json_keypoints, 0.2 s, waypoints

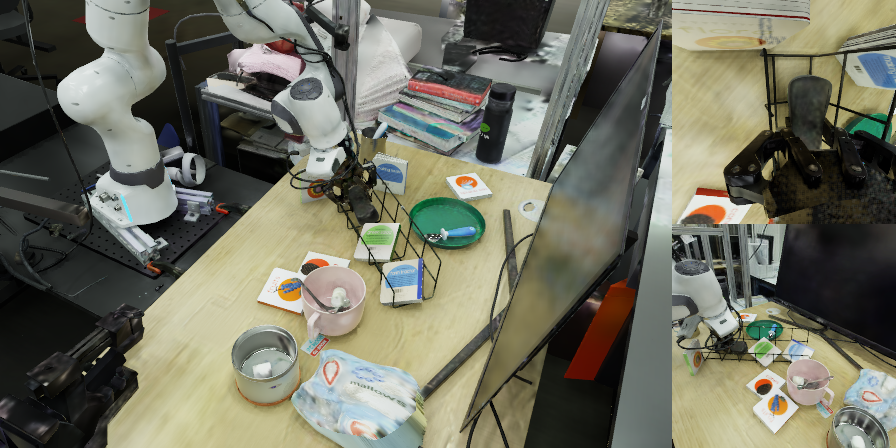R 476 229 44, 25 26 -93, 65 67 36, 46. Camera 901 -693 832, -36 67 -65, 88 47 0
{"arm": {"points": [446.2, 197.4, 156.2, 455.1, 206.7, 32.4, 497.7, 251.1, 56.4]}}

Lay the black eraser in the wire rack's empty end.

{"arm": {"points": [445.2, 197.1, 156.9, 450.2, 201.8, 30.4, 502.4, 256.1, 60.5]}}
